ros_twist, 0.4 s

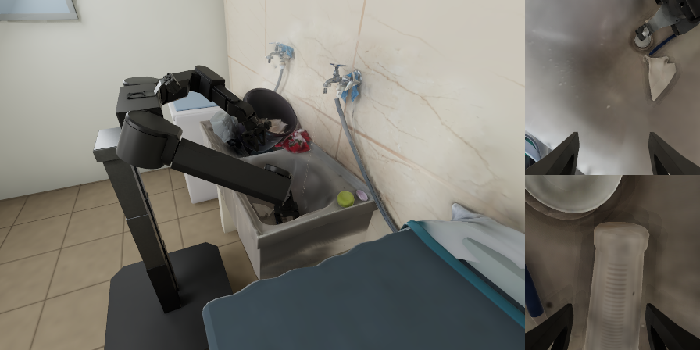R 474 -139 28, 15 -24 -96, 93 -29 21, 55. L 437 123 299, 30 -30 -91, -80 -60 -7, 53. Camera 56 -855 855, 31 77 -56, 93 -37 0

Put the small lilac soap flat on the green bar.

right_twist: {linear: {x: -0.015, y: 0.019, z: 0.058}, angular: {x: 0.00, y: 0.00, z: 0.00}}
right_gripper: {position: 0.056}
left_twist: {linear: {x: 0.000, y: 0.000, z: 0.000}, angular: {x: 0.00, y: 0.00, z: 0.00}}
left_gripper: {position: 0.055}
